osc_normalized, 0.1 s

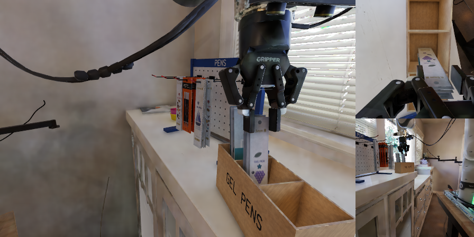R 468 -337 177, -9 -14 -99, -83 56 0, 41. Camera 163 -463 272, 66 70 -27, 73 -68 0

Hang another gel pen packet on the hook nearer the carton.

[0.002, -0.006, 0.014, 0.000, 0.000, 0.000, 0.57]
